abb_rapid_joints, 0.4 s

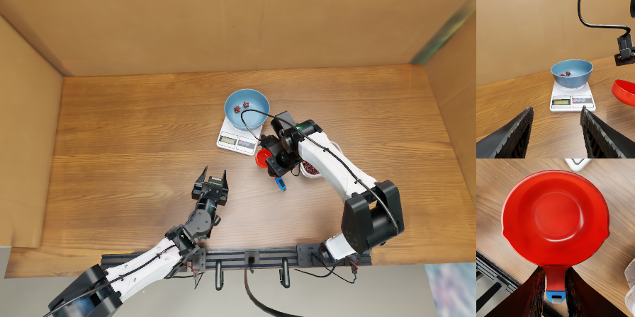R joints 23 99 73 -66 -16 -10, 266 -87 113, -11 24 -96, 53 -80 -26, 18. L joints -51 56 3 45 -39 5, 253 102 177, 97 -22 -11, -23 -96 -15, 50. Camera 31 26 908, 34 0 -94, -4 -100 -2
T_ROB_R: MoveAbsJ [23.3,99.0,73.0,-66.1,-16.2,-10.0], vmax, fine, tool0;
T_ROB_R: g_MoveTo 18.3;
T_ROB_L: MoveAbsJ [-51.1,56.0,3.4,45.1,-38.5,4.7], vmax, fine, tool0;
T_ROB_L: g_MoveTo 50.3;

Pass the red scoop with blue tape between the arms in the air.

T_ROB_R: MoveAbsJ [15.3,102.7,82.3,-69.5,-24.2,4.6], vmax, fine, tool0;
T_ROB_R: g_MoveTo 5.8;
T_ROB_L: MoveAbsJ [-59.2,82.6,9.8,67.9,-43.2,16.3], vmax, fine, tool0;
T_ROB_L: g_MoveTo 49.6;
